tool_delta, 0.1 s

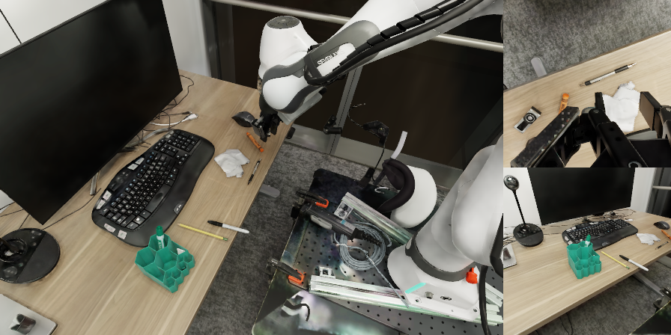R 52 614 645, -4 100 5, -68 1 -73, 41. Camera 831, 0 77 64, 100 0 0

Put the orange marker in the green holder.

R464480521500497504501
